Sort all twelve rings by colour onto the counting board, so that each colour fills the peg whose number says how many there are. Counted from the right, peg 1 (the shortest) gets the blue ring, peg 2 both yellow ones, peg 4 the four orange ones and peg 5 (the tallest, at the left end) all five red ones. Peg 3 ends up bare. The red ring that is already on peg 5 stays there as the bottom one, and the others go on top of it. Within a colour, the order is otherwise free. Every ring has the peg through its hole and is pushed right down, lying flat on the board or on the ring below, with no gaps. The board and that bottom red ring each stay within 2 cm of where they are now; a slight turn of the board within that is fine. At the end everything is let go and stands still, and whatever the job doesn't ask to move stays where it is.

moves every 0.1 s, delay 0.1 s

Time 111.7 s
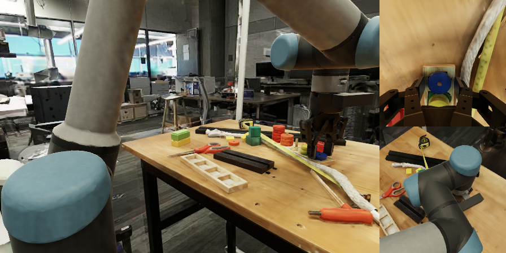C513 R583558392499600502405500469045

R496463504501501500500
R493446507502501499500
R477448522508504500500
R462455536513506500500
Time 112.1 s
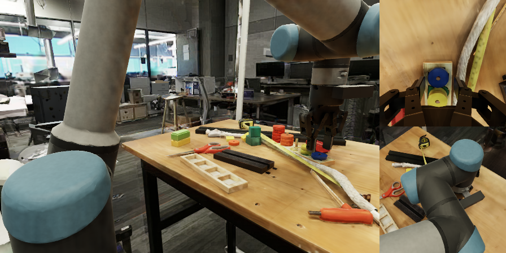C513 R582550393499600503405500470045

R445468553519509501500
R431480565523511502500
R421488573526512503500
R416492578528512504500
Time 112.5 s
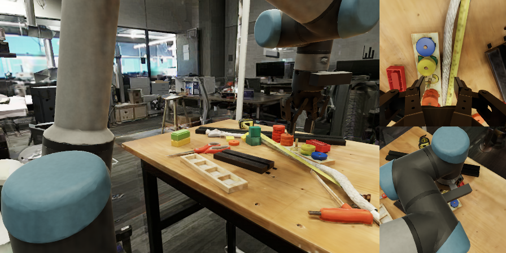C513 R569544406498598519402503478045

R413494579529512505500
R413494579530512506500
R422495570527511506500
R431495562524509506500
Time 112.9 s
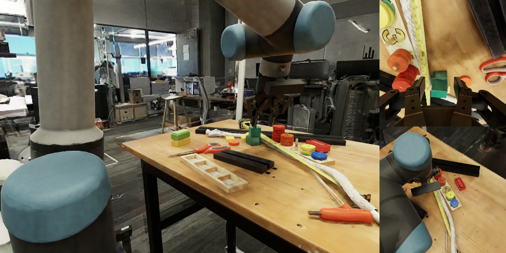C513 R549543425498591542401502489045

R450495544518506504500
R466496529512504503500
R479504517507502501500
R489512509504501500500
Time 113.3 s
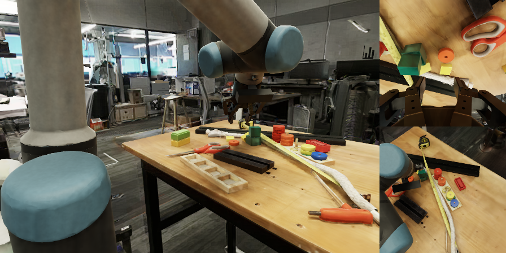C513 R537543435497584554400500495045

R494519505
R497524502
R498519501
R498513501
